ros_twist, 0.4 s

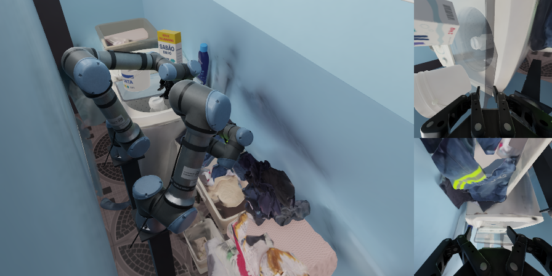R 454 67 313, 1 88 -48, -100 -1 -4, 87. L 267 352 417, -39 61 -69, -3 -76 -65, 36. Camera -124 -990 1306, 33 67 -66, 89 -45 0

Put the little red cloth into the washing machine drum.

right_twist: {linear: {x: -0.150, y: -0.239, z: 0.040}, angular: {x: 0.22, y: 0.03, z: -0.20}}
right_gripper: {position: 0.087}
left_twist: {linear: {x: 0.000, y: 0.000, z: 0.000}, angular: {x: 0.00, y: 0.00, z: 0.00}}
left_gripper: {position: 0.035}
